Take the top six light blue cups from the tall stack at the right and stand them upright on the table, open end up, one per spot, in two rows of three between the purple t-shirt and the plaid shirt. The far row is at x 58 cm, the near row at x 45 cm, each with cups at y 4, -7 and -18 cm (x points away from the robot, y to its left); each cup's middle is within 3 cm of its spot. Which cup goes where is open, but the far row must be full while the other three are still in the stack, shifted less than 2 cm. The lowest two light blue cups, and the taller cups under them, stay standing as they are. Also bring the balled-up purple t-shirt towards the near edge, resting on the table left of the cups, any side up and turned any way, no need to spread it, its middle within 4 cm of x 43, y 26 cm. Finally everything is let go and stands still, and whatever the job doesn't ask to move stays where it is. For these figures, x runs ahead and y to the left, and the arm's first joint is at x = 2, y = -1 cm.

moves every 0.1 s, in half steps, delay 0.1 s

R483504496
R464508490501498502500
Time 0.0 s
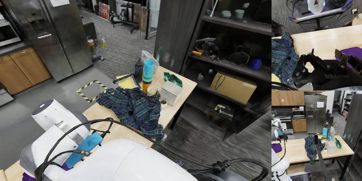C547 R453663299526596489426513434088e531570239

R436514484501496504500
R412518477502496506500
R406518478501498508500
R400518478501496508500
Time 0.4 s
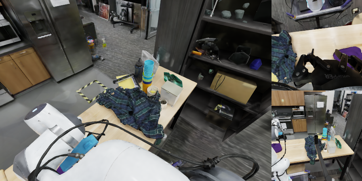C547 R446665296525596491428512432088e528570240

R398518479502496510500
R395518478502496510500
R392518474500496511500
R392518474500496511500
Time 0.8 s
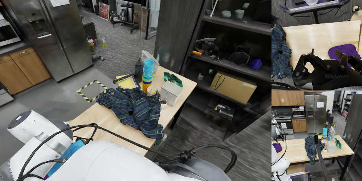C547 R433668293521597493430511429088e522571243

R392518474500494511500
R390520475500494513500
R390520475500494513500
R392520474500494513500
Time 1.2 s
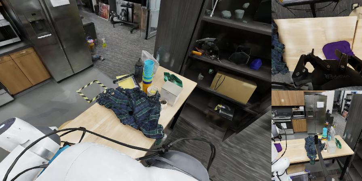C547 R419671289516599495433508426088e515573247

R392518474500494513500
R391518477502494512500
R391518477502494512500
R392520479504494511500
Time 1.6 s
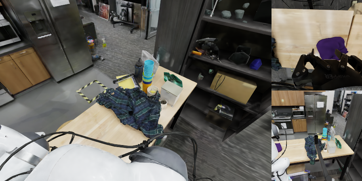C547 R405674285510599496436504423088e508575250

R392520481504494509500
R393520483505494509500
R396520486505494509500
R403518487505496507500
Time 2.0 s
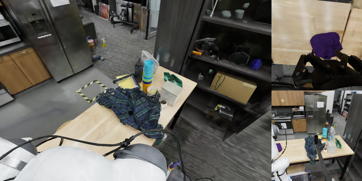C547 R391677281505600497440501420088e500579252

R415516491505496507500
R427512493504498505500
R441508497
R450506498
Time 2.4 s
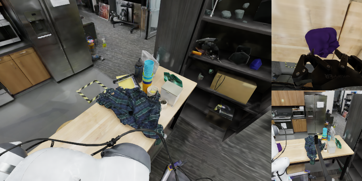C547 R381680279502600498442500419088e493583254

R457504499503500503500
R463502499
R468502499
R470502499
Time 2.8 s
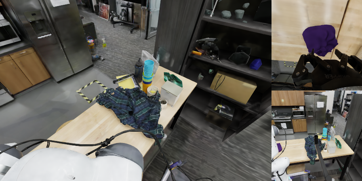C547 R376681278501600498443499418088e489586255

R471502498
R474502499504500500500
R478502500
R485500501
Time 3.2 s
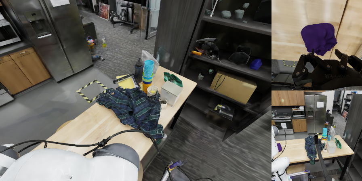C547 R373681277500600498443499418088e487587255

R490498502
R493498503
R493496503
R494498502
